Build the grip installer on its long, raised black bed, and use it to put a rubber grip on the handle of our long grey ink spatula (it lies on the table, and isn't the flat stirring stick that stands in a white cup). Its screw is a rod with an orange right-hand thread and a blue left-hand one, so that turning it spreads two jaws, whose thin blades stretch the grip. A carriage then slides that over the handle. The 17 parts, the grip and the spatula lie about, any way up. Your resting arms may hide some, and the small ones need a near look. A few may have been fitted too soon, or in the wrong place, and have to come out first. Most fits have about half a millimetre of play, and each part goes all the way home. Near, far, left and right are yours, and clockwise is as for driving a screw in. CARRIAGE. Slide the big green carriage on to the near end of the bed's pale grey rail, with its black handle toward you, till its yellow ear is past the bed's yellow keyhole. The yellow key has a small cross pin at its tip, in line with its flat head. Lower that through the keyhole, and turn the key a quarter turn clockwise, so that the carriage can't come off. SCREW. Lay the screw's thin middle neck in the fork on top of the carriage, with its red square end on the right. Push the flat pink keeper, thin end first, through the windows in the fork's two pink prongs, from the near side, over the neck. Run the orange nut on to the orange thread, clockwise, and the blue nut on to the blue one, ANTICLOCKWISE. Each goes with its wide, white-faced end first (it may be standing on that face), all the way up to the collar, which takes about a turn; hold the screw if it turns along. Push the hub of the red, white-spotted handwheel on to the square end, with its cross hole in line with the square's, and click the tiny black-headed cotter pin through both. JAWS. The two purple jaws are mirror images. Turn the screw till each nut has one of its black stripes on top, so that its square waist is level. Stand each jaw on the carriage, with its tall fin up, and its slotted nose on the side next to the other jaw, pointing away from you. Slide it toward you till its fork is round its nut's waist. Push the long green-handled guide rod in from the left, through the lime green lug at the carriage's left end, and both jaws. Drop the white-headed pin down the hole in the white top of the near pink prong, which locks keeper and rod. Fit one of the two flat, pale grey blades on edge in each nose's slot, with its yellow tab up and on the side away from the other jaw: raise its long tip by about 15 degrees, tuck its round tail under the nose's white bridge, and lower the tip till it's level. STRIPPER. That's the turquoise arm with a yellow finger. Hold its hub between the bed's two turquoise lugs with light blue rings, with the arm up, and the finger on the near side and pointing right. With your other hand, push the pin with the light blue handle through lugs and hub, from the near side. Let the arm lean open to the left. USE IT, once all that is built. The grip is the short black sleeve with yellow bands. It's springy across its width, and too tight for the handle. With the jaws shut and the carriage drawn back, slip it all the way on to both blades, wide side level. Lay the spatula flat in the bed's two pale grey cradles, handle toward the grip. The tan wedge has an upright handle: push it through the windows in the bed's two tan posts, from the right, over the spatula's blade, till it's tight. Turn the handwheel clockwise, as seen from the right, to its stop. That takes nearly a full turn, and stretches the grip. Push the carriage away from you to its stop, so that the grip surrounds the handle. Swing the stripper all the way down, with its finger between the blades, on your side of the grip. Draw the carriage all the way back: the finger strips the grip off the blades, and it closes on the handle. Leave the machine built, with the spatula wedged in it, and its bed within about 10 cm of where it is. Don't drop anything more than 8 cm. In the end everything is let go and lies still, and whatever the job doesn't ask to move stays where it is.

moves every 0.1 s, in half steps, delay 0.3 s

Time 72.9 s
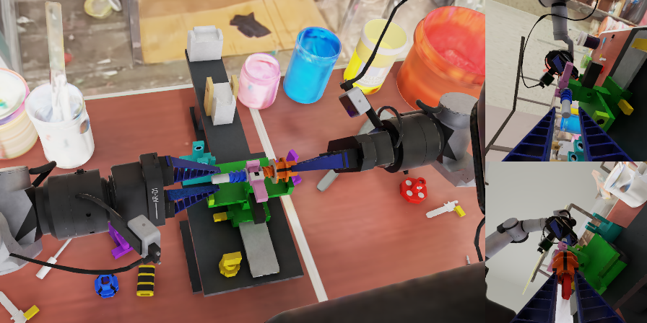C557 R540656346403500477489586549023e625626310 L514656340597502524505595470034e448604278

R494498497 Le501508494
R494498497
R492498497
R492498497
R494498497
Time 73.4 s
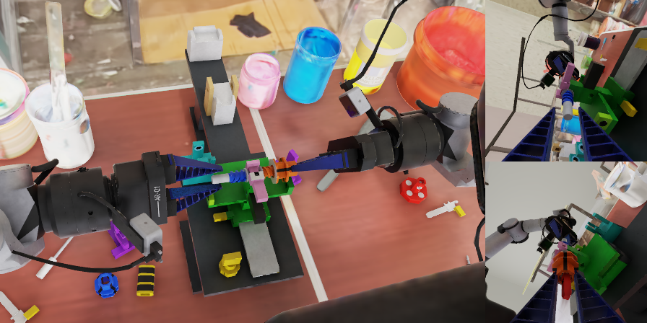C557 R540656346403500477489586549023e625626310 L515655340597502523505595470034e448604278

R494498497
R492498497
R492498497
R494498497
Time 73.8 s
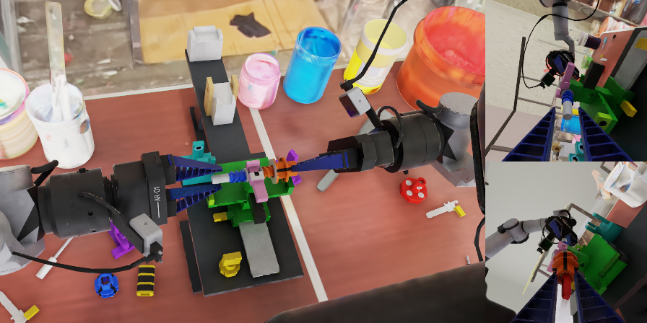C557 R540656346403500477489586549023e625626310 L515655340597502524506595470034e448605277

R494498497 L500502500500500500466
R492498497 L500500500500500500466
R492498497 L502500498500502500481
R494498497 L502498498500502500488
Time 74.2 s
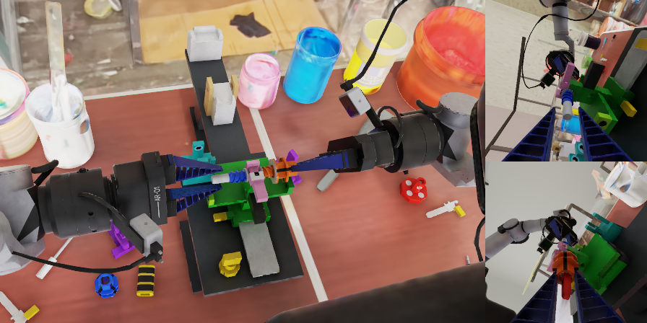C557 R540656346403500477489586549023e625626310 L515655340597502524506595470034e448605277

R494498497 L502500498500500500488
R492498497 L502498498500500500488
R492498497
R494498497
